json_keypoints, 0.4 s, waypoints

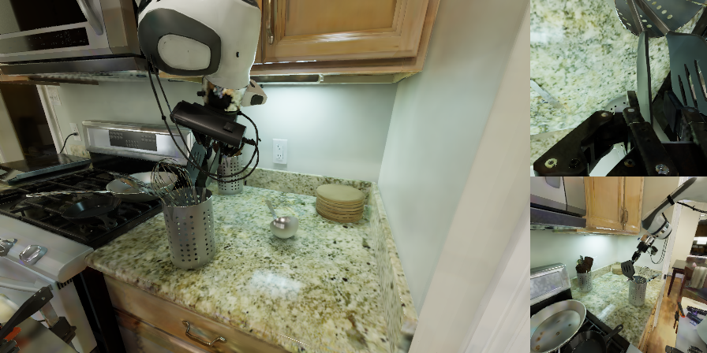R 484 -43 266, 33 44 -84, -30 89 35, 30. Camera 46 -390 404, 86 39 -33, 42 -91 2
{"arm": {"points": [444.4, -95.7, 366.0, 491.5, -65.1, 257.1, 476.5, -20.9, 274.3]}}

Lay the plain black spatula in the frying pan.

{"arm": {"points": [444.7, -92.7, 351.3, 495.0, -63.5, 243.4, 480.3, -19.1, 260.0]}}
